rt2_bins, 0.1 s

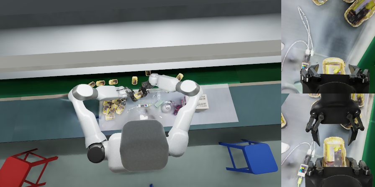R 466 -39 94, -14 42 -90, 95 32 -1, 58. L 453 2 90, 12 -34 -93, 95 32 0, 82. Camera 53 -32 1374, 32 -1 -95, -6 -100 -1

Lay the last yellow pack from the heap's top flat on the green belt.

0 129 125 128 128 128 128 140 126 131 130 128 128 128 21
